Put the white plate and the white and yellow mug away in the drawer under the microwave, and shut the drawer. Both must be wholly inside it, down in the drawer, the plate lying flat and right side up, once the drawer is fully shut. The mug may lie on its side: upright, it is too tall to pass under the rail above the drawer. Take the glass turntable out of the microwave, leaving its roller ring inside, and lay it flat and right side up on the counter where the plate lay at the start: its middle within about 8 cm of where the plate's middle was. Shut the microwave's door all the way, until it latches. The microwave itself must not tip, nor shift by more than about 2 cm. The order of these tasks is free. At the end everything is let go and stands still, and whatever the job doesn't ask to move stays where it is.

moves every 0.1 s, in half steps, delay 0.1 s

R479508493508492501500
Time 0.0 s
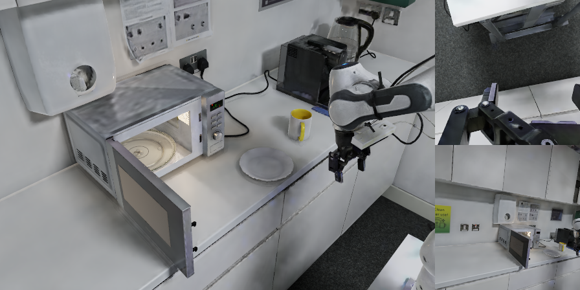C536 R600694477519597482416506446087e643585391

R457514483514482500500
R421528470529466502500
R397536457538456501500
R377542444549446502500
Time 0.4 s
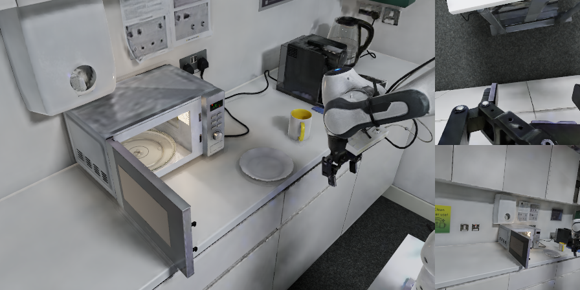C536 R592697475519598490422509439087e643585390

R368544437553442503500
R366546435555440505500
R367546437555438507500
R365546439555438507500
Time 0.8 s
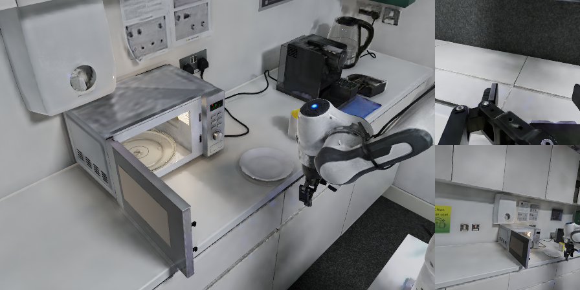C536 R571704467517596521443527422087e641585387

R361548442553438505500
R359552440551438505500
R355558445549440506500
R358566446547440506500
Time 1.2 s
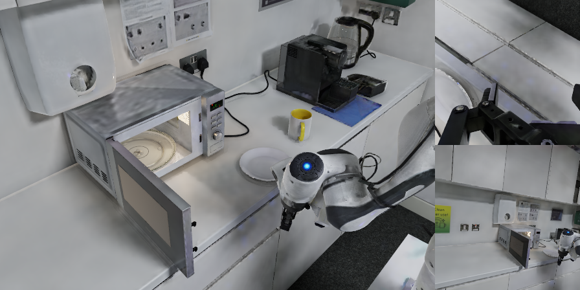C536 R550710457502585553470551419087e635585386

R354568449545442506500
R350572449545442508500
R350574451547442508500
R352580451547444508500
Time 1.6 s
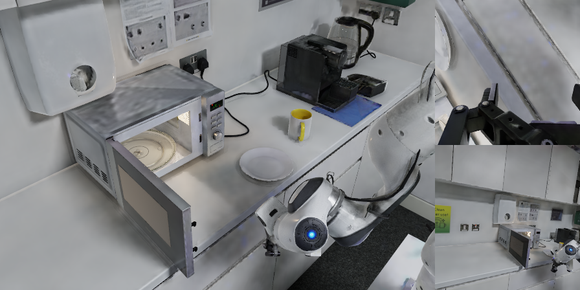C536 R533719449481568571495572431087e620587395

R358586446548444510500
R365592441548444510500
R373598440548444510500
R386596445545448508500
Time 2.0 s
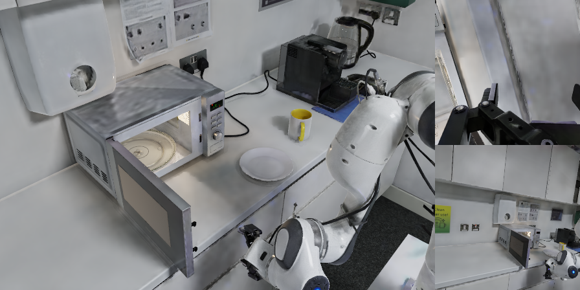C536 R514728442456545577511588454087e600596411

R397594451543452508500
R417576465535462505500
R434560474529470504500
R454534486519482504500
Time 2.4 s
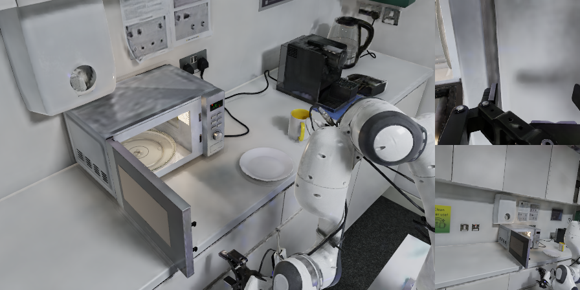C536 R502739435437529572516596475087e582610418

R469512496512490502500
R480498499508496501500
R486492502506496501500
R488490502506496501500
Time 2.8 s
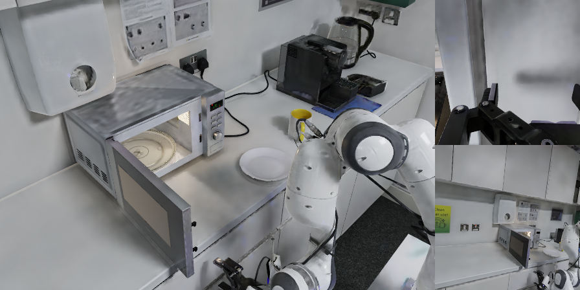C536 R498745433432525570516597481087e576617420

R490492501506496499500
R494494501
R496494501
R498496500
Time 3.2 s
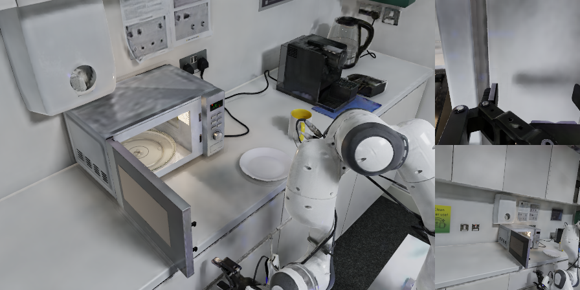C536 R497744433432523569516597483087e576617419

hold
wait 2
R489490511
R477484523
R468484534
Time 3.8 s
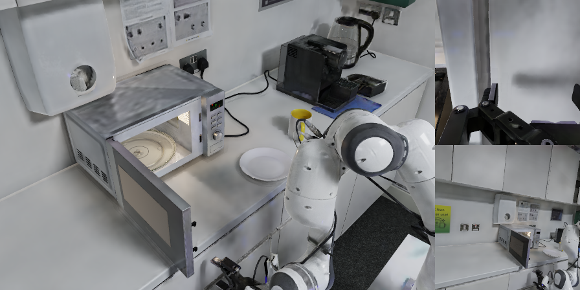C536 R496743434431522569516597485087e576617419

R465490539
R467502537
R472508532493500495500
R479516523489500491500
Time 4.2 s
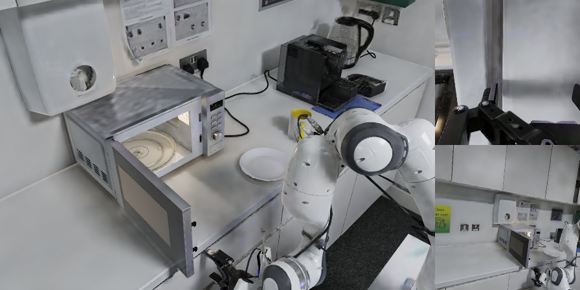C536 R491741439431520570515598486087e576617420

R486522516486500488500
R491520511484500486500
R499520506482500484500
R506518499479500481500
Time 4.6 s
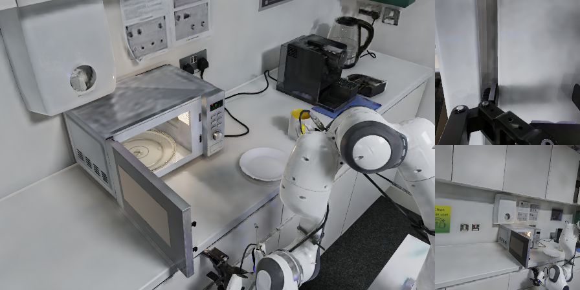C536 R489743441432526568519597482087e577617421

R513520492475502477500
R520520485472502473500
R528522480470504472500
R533520475467504468500
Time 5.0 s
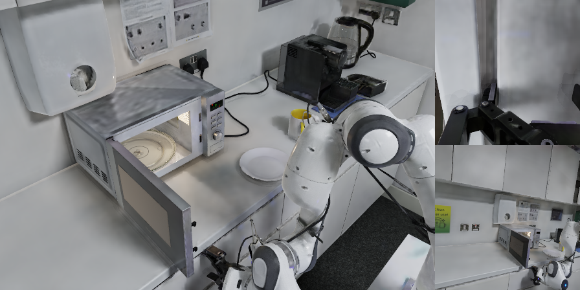C536 R489744440434537565526593474087e580613422

R538520471465502464500
R546518464463502463500
R551518457460502461500
R563516445458502459500
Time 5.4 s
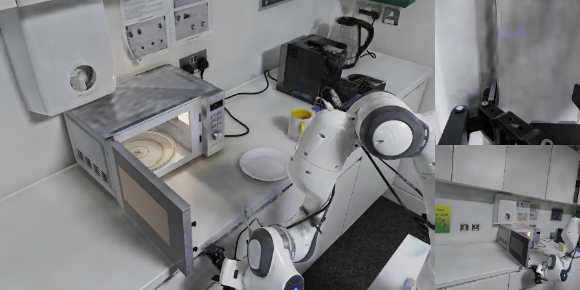C536 R491744438439551560537586464087e585608422

R576514431454504458500
R591512413457502461500
R604512401459502465500
R618510387468502472500
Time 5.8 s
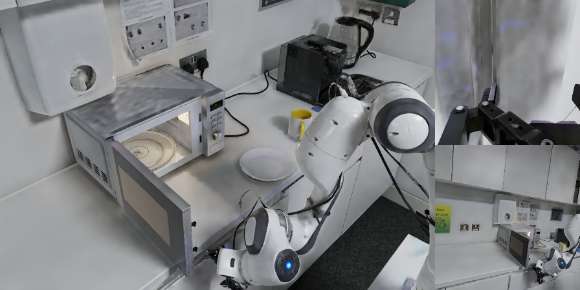C536 R496743433451571550551570450087e591603421

R629510378475502479500
R634508373480500483500
R638506371482500484500
R638506371484502486500
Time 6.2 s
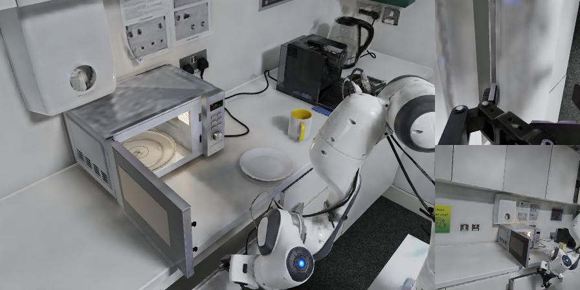C536 R508743421458580543557560444087e597598416

R634506371484502488500
R632506373485504490500
R631504376485504492500
R627504378485504492500
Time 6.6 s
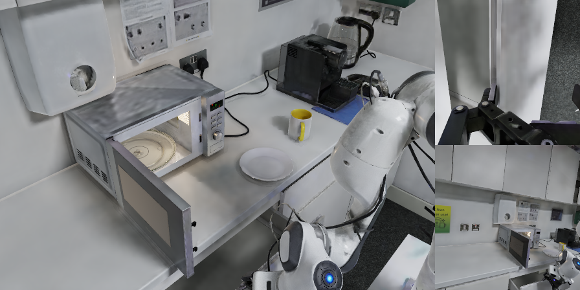C536 R524742404462584539561554442087e604592405

R625504380485504492500
R609504397487504494500
R593504413487504494500
R567504441489504495500
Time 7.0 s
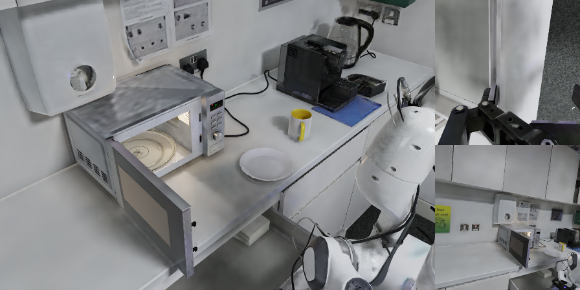C536 R538742390465586536563551441087e611589396

R545506462490506497500
R529506478492506497500
R520506485492506499500
R520506487492506499500
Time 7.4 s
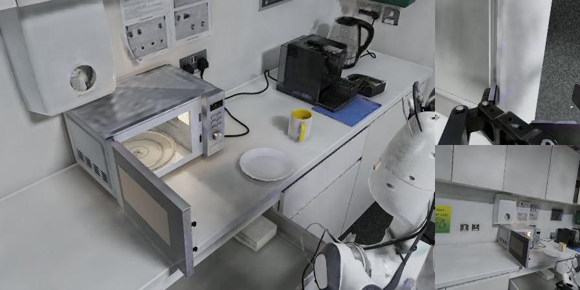C536 R543742386465587535564549441087e615588392

R520506487492506499500
R520506487494506497500
R519506491496504497500
R515506494
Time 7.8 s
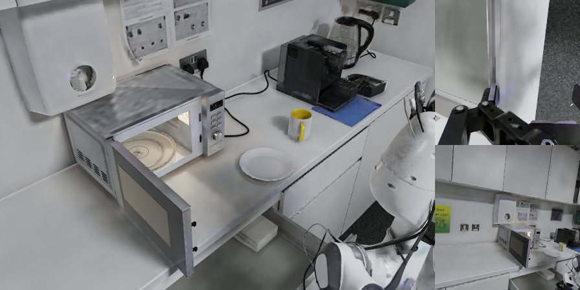C536 R543742384466588534562548438087e615588391

R512506498
R510506501
R508506503
R508506503
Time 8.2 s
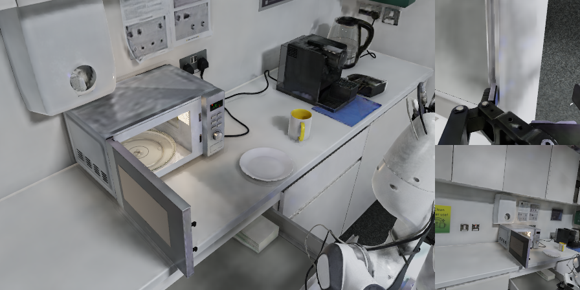C536 R544742384466588533562548438087e616587391

R508506503
R508506503
R506506503
R506506503
R506506503
R506506503
R506506503
R506506503
R505490505497504496500
R503472506497506496500
R497452510493514493500
R489432520493518493500
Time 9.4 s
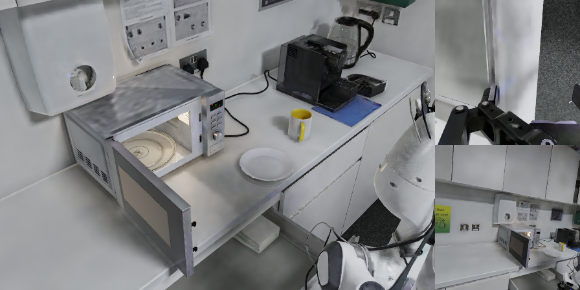C536 R545741383470590531561543434087e618587390

R467420555490534497500
R445412588488546504500
R429412616487556506500
R427418633485564506500
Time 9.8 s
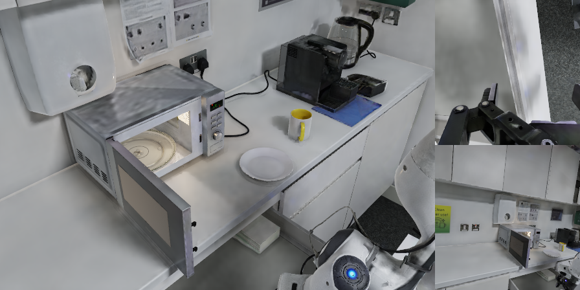C536 R544735387480593529549536421087e627586385

R438428641482568502500
R447434644480572501500
R466438650478572501488
R482442656478574501488
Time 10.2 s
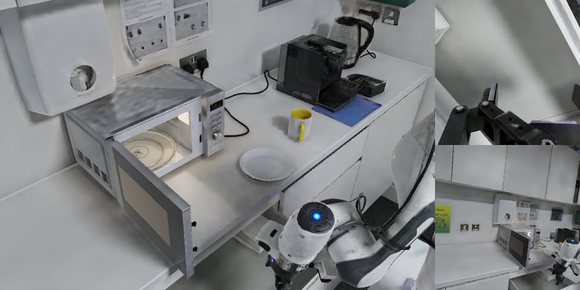C536 R535724410486596524509526404086e631585388

R510448662476574503479
R530450667476572503487
R549452669474572505475
R559452670475570507484
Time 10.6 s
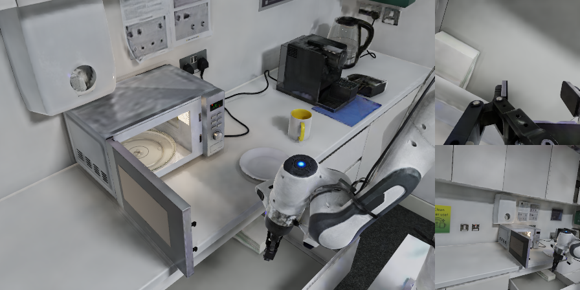C536 R535718431489598517473514405066e631585392

R562454665474570514476
R564458661472570518482
R563464651471570524483
R557468644470568530491
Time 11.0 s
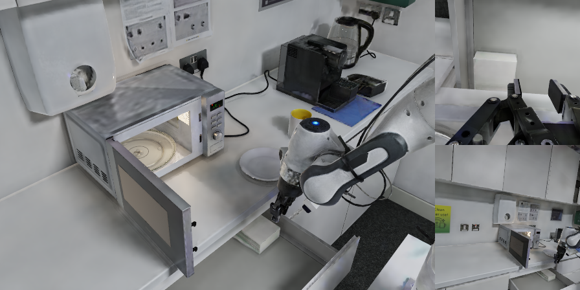C536 R545713457485598510436498423039e634585395

R550476633471564538488
R543482625473562542495
R536492618478558547495
R531500611483556551500
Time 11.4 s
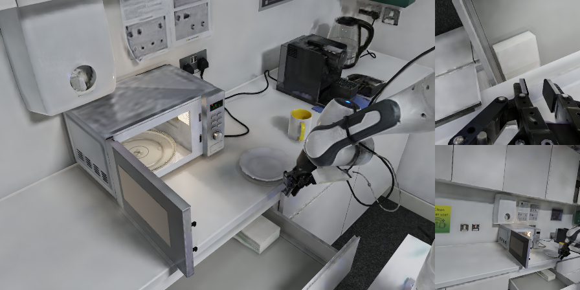C536 R556710479465594504414470459026e637585399

R524506602487554554500
R519508600489554556500
R517506601492552558500
R516502605492552558500
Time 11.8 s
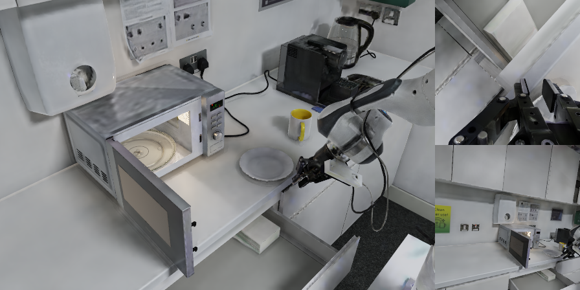C536 R564711492442580512419442493024e637585404

R510498602493546555500
R505492600497542553500
R500490589502530542500
R498490577504522532500
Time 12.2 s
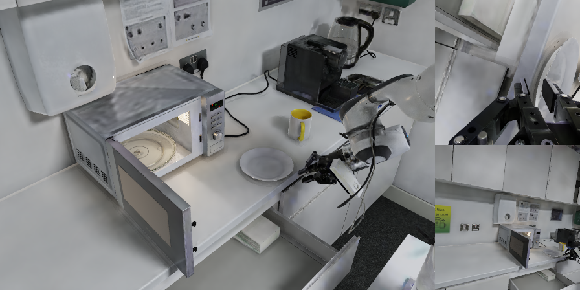C536 R568713500429566525437425517024e634586409

R492486560505510522500
R486484546508500513500
R481482539509496507500
R480480535509494505500
